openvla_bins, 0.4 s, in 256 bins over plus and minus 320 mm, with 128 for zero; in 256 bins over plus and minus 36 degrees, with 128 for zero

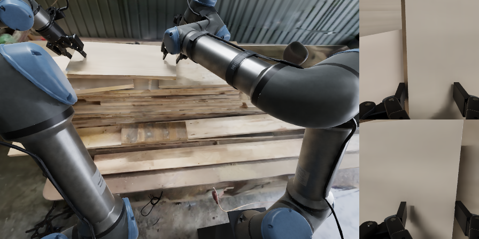R -43 -288 818, -43 38 82, 90 14 40, 62. L -462 -287 780, 24 39 89, 97 -14 -21, 62. Camera 849, 9 -56 -82

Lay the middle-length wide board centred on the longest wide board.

137 127 130 128 128 127 179 138 128 129 129 128 127 179
